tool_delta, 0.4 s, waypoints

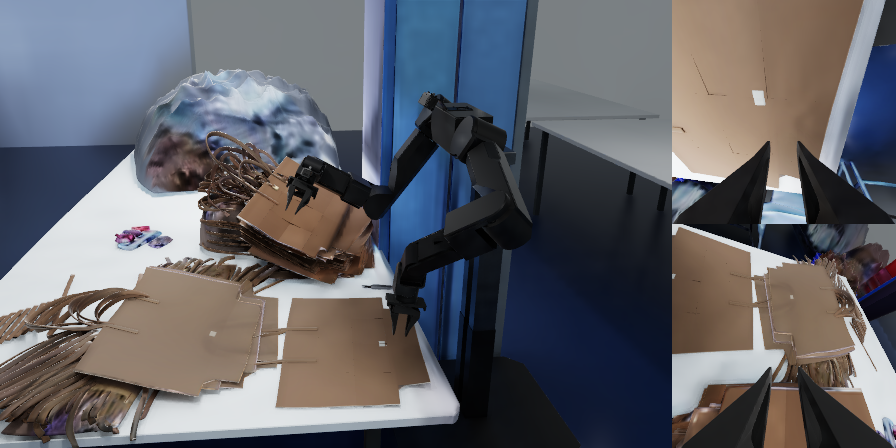R -139 611 1815, -37 64 -68, -91 -38 13, 29. L 171 819 1415, -14 98 -10, 99 14 0, 30. Camera 884, 0 34 94, 100 0 0

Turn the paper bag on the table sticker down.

R505485591537468493501 L446328516513482494501
